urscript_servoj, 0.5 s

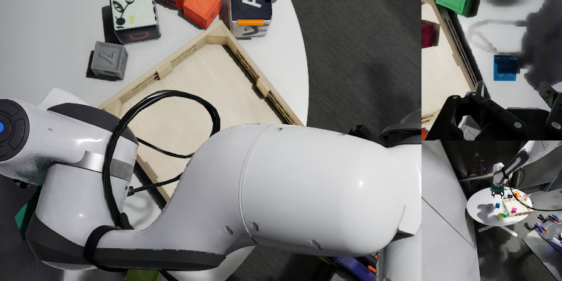R joints 18 39 3 -90 -2 128 61, 659 242 140, 0 -1 -100, 63 78 0, 87. Camera 410 214 1088, 10 -14 -98, -82 -57 0
servoj([0.3137, 0.6816, 0.0488, -1.5627, -0.0347, 2.2365, 1.0676])
rq_move(3)

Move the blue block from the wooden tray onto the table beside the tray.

halt
